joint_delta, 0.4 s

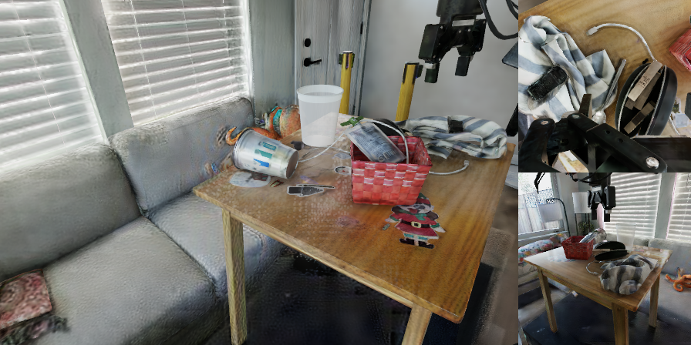R joints -4 -24 -6 -128 -2 103 3, 413 -74 182, -3 1 -100, 18 98 0, 88. Camera 144 601 337, 71 -52 -48, -62 -79 -6

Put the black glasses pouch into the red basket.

R489703515633516582655500
